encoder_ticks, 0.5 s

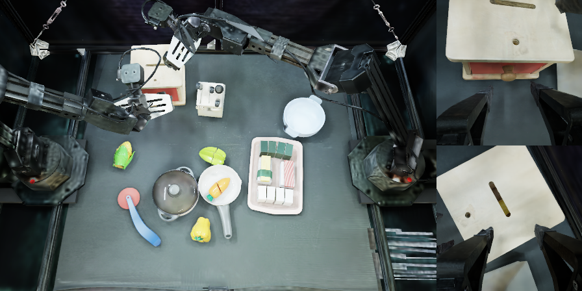R joints -27 42 -43 2 56 -3, 289 130 152, 22 51 -83, 92 -40 0, 48. L joints 7 -2 46 62 51 -134, 184 181 93, 71 -11 -70, 5 -98 21, 46. Camera -303 7 900, 40 -1 -92, 0 -100 1
1738,2525,1562,2074,2682,2019,48,2122,2020,2566,2754,2631,518,46

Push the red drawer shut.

1738,2524,1565,2075,2680,2018,47,2122,2020,2565,2753,2631,520,46
